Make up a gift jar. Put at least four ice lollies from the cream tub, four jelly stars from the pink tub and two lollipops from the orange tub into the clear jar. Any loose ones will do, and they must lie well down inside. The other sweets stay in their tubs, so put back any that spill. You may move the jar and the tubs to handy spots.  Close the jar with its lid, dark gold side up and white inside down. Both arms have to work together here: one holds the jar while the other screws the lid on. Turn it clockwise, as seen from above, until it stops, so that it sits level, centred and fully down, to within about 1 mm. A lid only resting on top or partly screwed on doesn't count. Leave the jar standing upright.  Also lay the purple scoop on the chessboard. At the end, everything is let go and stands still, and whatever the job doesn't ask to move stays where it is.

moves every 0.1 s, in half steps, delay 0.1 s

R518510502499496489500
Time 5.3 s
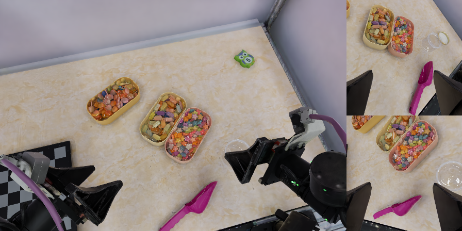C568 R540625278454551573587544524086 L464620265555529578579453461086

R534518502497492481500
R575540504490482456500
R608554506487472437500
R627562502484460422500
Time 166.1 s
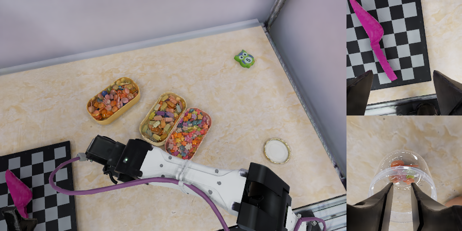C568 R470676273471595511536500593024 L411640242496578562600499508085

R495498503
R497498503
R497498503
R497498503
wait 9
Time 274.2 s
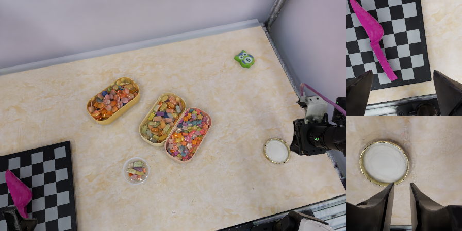C568 R596671292492593536599502516022 L411640242496578562600499508085

R508494508507498498500
R507496506
R505496503
R504496501
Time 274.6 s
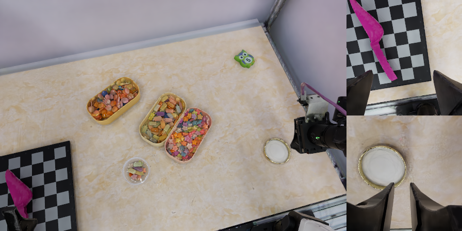C568 R597670294492592539599501517022 L411640242496578562600499508085

hold
hold
hold
hold
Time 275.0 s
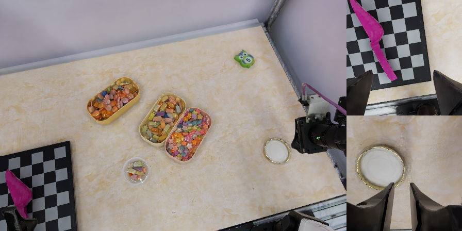C568 R597670294492592540599501517022 L411640242496578562600499508085

hold
hold
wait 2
R502520500
R504538501
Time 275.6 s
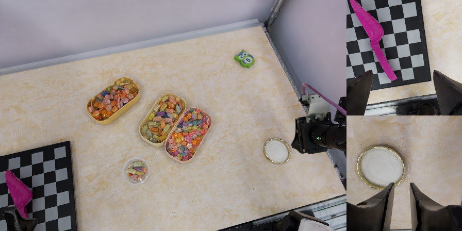C568 R597670294493591540599501517022 L411640242496578562600499508085

R503536503
R506538508
R505536512
R506540510
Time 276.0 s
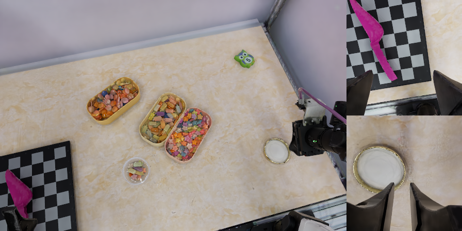C568 R597675293493592540599501517022 L411640242496578562600499508085

R504538507
R504530509
R504520509
R504518507
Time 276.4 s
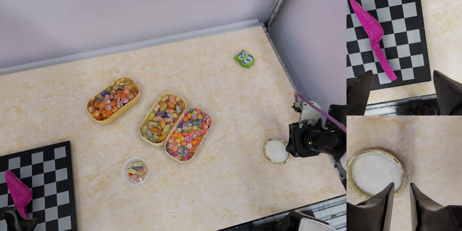C568 R598680293493592540599501517022 L411640242496578562600499508085

R504520507
R503526505
R501526502
R501520502
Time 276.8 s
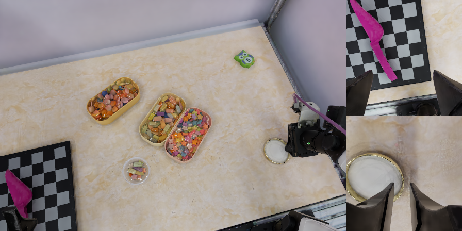C568 R598682294493591540599500517022 L411640242496578562600499508085

R503512503
R503508505
R501510502
R502510500
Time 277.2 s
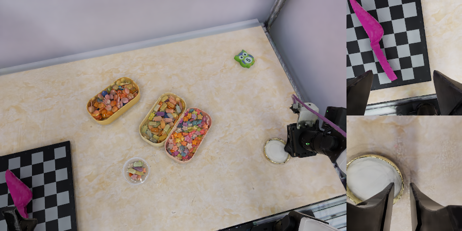C568 R598683294493591541599500517022 L411640242496578562600499508085

R502510500
R500508500
R500504500
hold
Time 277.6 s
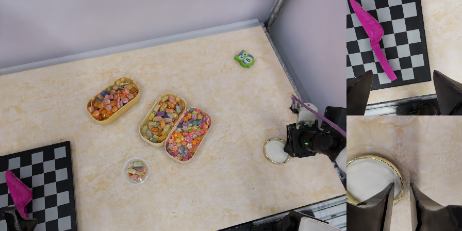C568 R598684294493591540599501517022 L411640242496578562600499508085

R500500500502500500478
R500500500500500500478
R500500500500500502488
hold
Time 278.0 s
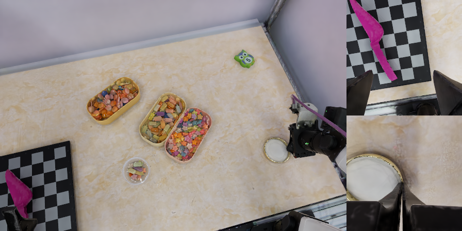C568 R598684294492591540599501517001 L411640242496578562600499508085

hold
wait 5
R500482500 L508496518506506499500
R500464500 L514492536511512499500
R500424500 L532482580522524495500
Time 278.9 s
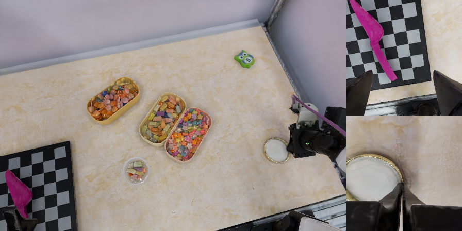C568 R598684294492592539599502517001 L411640242497578563600499507085

R503384505 L544474616533532490500
R502372507507500498499 L560464640543540486500
R500382498 L566458650547542485500
R472424505506504510499 L586452645550544481500
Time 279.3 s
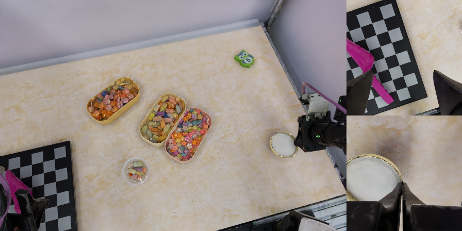C568 R599670296492591541599501517001 L418638257510570571599496490085

R445456522507506520499 L601446634550546479500
R410478554518512535499 L616446621549550477500
R386484585530516546499 L625448611545550476500
R367484605536520556499 L636450593543554476500
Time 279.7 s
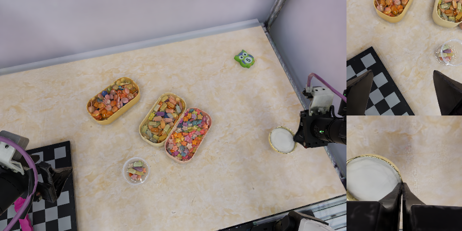C568 R592664299486589544598508515001 L432632276533553578593492465085

R360490608536522564499 L644448577542554473500
R350484591530518571499 L651448556540556473500
R343472579527514575499 L656448543538558472500
R336456565524510578499 L659450523536560472500
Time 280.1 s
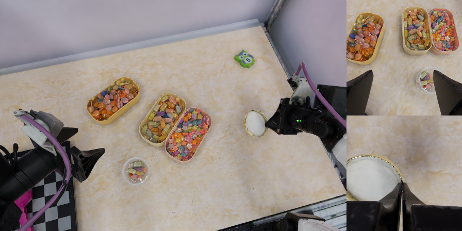C568 R573666311467577555594533511001 L454628287559536572579490440085

R330448555521506581499 L661454509533560473500
R330440530512500583499 L658456485531562473500
R331432510508494586499 L658458471531562475500
R335422484502486585499 L655462458529562474500
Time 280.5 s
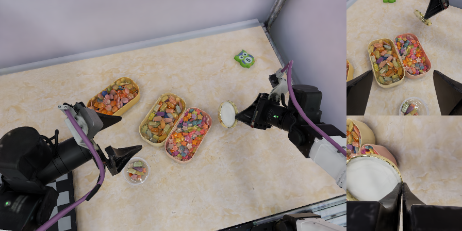C568 R549664316444559559577562511001 L479623288582519554556491418085

R339414467497480586499 L652464451527562476500
R349410444490474582499 L604474464519544480500
R357408428484468581499 L553478478514526487500
R375406405479462575499 L514476493511510490500
